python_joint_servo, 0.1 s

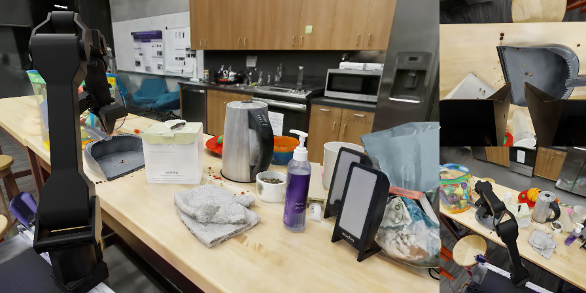R joints 49 116 107 -71 3 -120, 290 314 150, 15 10 -98, 19 97 12, 18. Camera -163 -399 362, 78 54 -33, 57 -82 -1
arm.servo_j([0.847, 2.018, 1.868, -1.245, 0.047, -2.096])
arm.gripper.move(0.018)

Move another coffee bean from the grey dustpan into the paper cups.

arm.servo_j([0.859, 2.057, 1.666, -1.073, 0.048, -2.104])
